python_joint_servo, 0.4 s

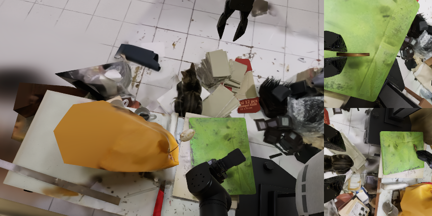R joints 13 -104 14 -63 -49 -44 81, 342 -544 308, 5 48 -87, 99 8 10, 49. L joints 95 168 57 -92 31 12 -48, 257 -70 56, -41 -22 -88, -60 80 8, 8. Camera 481 103 1050, 7 -38 -92, -98 -19 0
right.servo_j([0.228, -1.824, 0.253, -1.105, -0.858, -0.775, 1.417])
right.gripper.move(0.049)
left.servo_j([1.652, 2.927, 0.998, -1.607, 0.538, 0.204, -0.840])
left.gripper.move(0.008)

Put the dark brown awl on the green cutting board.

right.gripper.move(0.050)
left.servo_j([1.713, 2.923, 1.034, -1.593, 0.482, 0.226, -0.857])
left.gripper.move(0.000)
